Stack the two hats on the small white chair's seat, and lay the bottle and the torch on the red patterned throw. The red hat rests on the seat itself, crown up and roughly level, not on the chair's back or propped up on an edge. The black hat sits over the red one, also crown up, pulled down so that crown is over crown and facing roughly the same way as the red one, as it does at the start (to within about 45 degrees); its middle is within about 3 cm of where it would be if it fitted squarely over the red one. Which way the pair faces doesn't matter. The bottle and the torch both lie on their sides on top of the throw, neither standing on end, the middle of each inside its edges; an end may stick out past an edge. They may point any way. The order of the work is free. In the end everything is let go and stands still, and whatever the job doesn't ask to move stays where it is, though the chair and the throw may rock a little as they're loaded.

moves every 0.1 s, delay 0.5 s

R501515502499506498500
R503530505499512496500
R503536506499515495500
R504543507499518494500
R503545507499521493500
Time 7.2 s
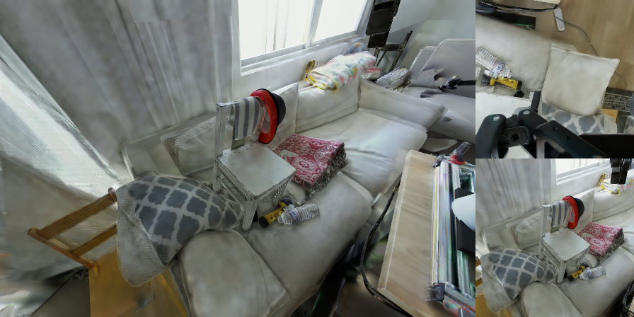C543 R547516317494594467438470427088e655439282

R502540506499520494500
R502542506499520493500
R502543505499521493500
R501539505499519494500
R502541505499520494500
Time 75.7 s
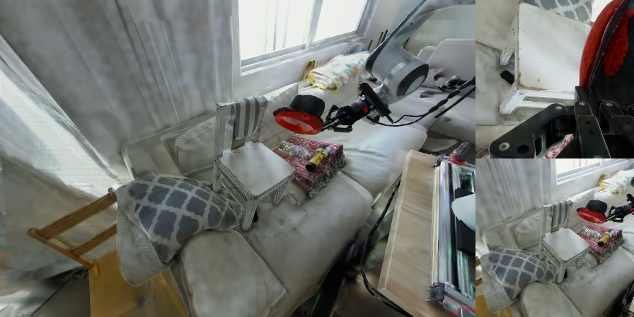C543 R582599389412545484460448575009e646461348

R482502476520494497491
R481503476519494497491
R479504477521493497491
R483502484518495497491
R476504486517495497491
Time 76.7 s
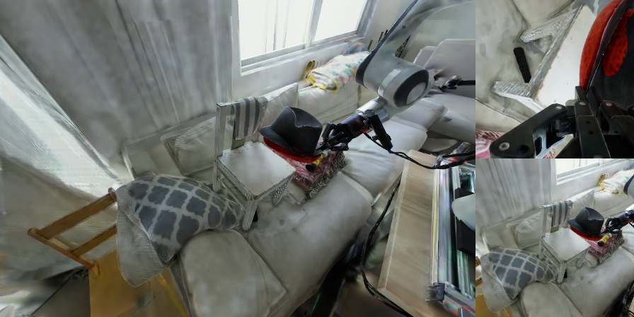C543 R567606365421559486439424524009e635456341

R465514520506501499491
R470525519504502499491
R475535517503503499491
R479538516503503499491
R485541514502503499491e479534525
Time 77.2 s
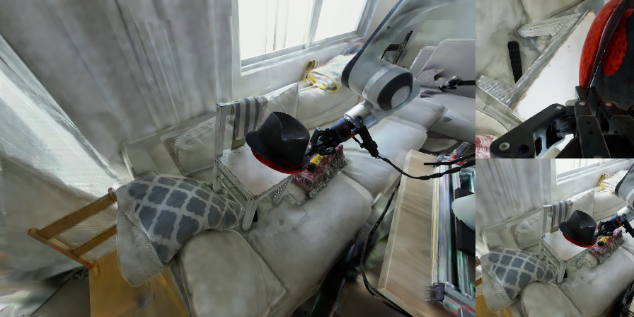C543 R554607364423562488437423510009e629457340

R491539511502503498491e481531521
R496536511502503498491
R499531510502503498491
R500526510502504499491
R500520510502504499491
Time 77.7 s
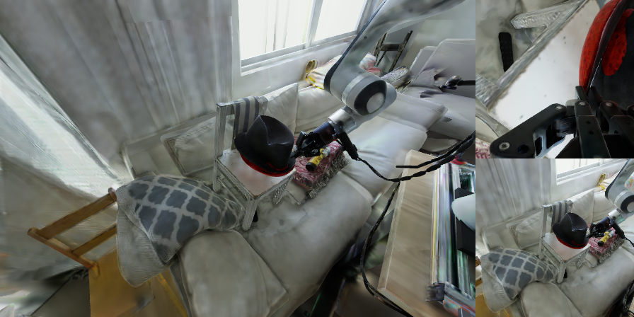C543 R545614367423562489437423507009e623464346

R501517510502503499491
R501515509502503499491
R502515509502503499491
R502516508502503499491
R502516507502503499491
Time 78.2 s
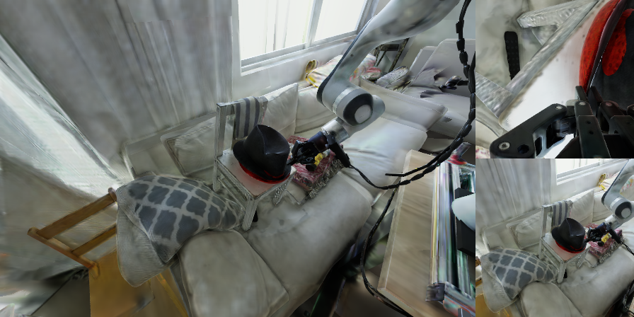C543 R544623367423563488436423507009e620471351

R501513507502503499491
R500510507502503499491
R500508508502503499491
R500506508502503499491
R501506508502503499491
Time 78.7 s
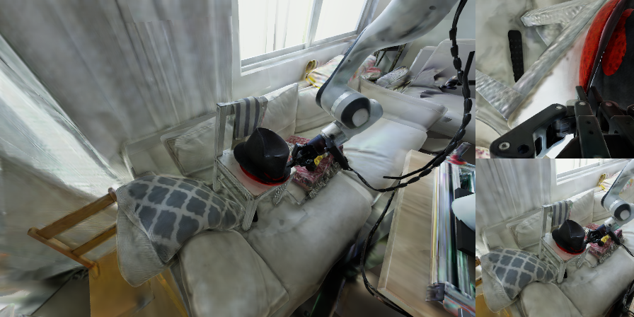C543 R545626367423563489436423507009e620474353

R501506508502503499491
R501506506502503499491
R500504504
R500503502
hold
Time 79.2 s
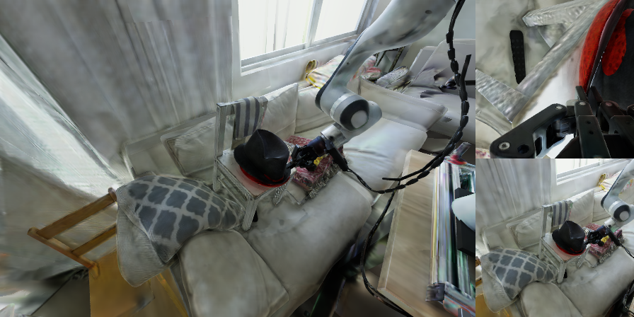C543 R545628367423563490436423507009e619475354

hold
hold
hold
hold
R500499499500500500516
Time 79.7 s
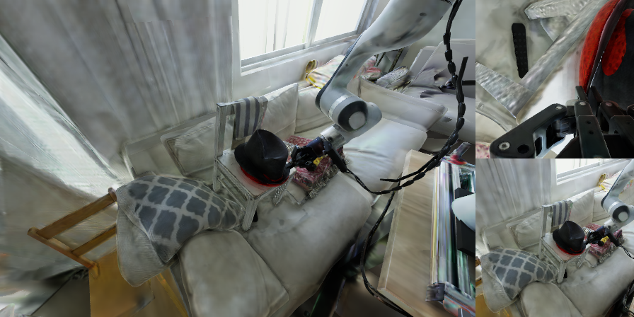C543 R545629369424564492436424507009e618476354

R500499499500500500516
R500499499500500500516
R500499499499500500508
hold
hold
hold
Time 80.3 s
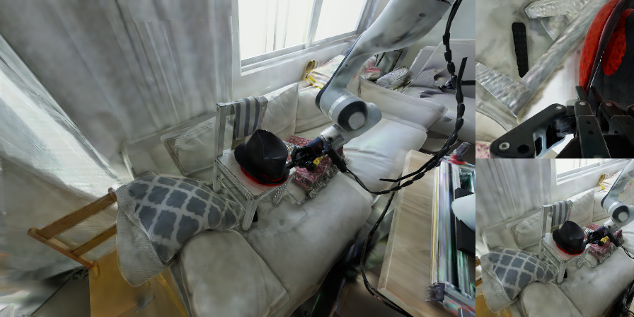C543 R545629369424564492436424507017e618476354

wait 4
R508491500
R517484501
R534470500
R549457499
R559447497
R563441495
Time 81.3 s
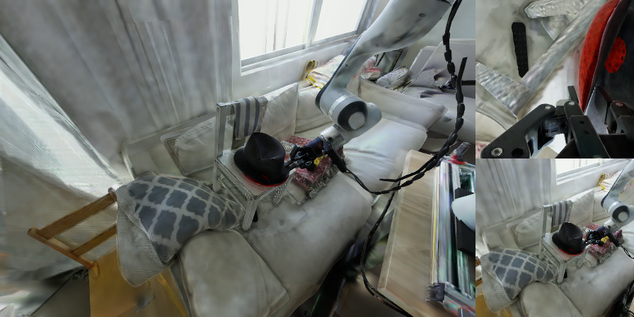C543 R545629369424564492436424508025e619475353

R547452493
R529466491
R513480490
R504489490
R502494492
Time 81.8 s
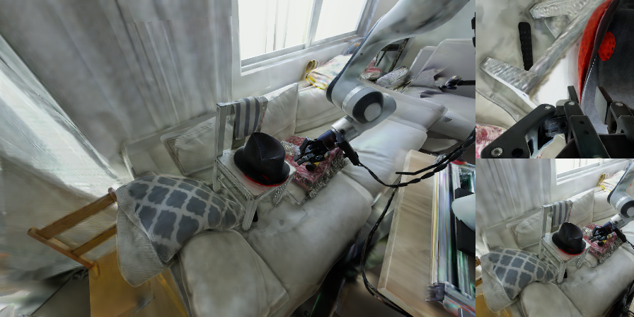C543 R559620371424565492435424508025e626467350

R502496495
R502497499
R501498501
R500498502
hold
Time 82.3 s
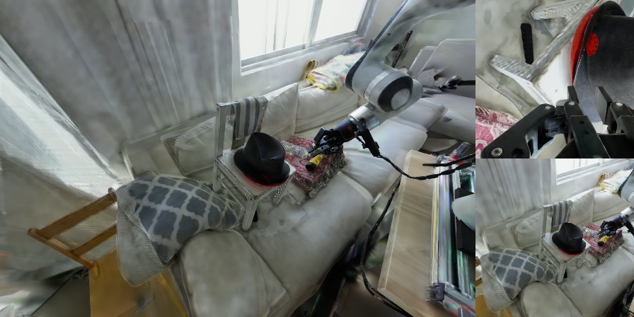C543 R566612369424564492436424508025e631459343

hold
hold
hold
hold
hold
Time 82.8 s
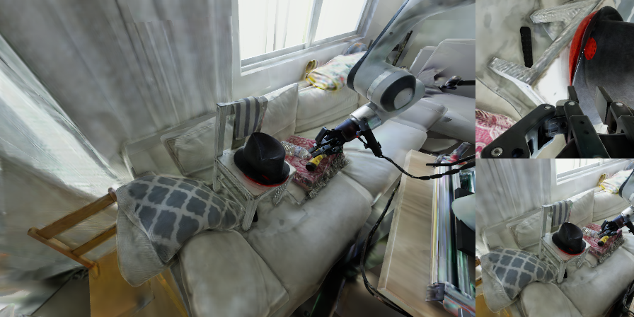C543 R566611368423564492436424508025e631458342

hold
hold
hold
hold
hold
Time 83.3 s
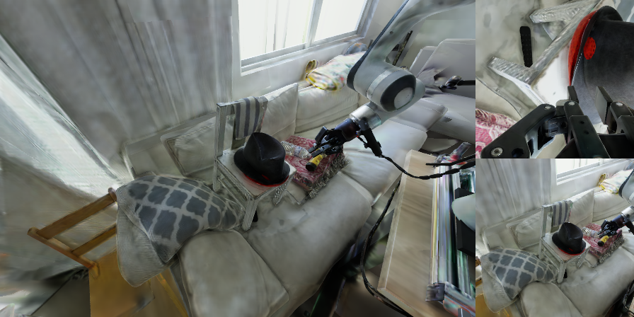C543 R566611369423564492436424508025e631458342

hold
hold
hold
hold
hold
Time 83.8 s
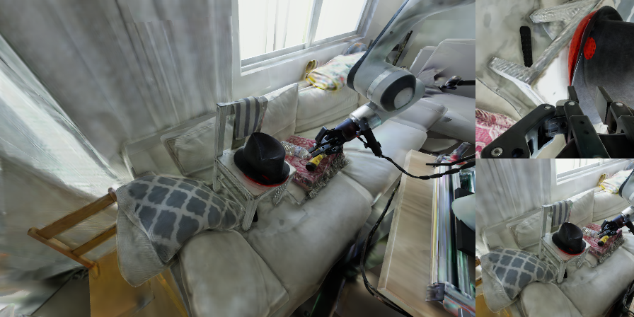C543 R566611369423564492436424508025e631458342

done
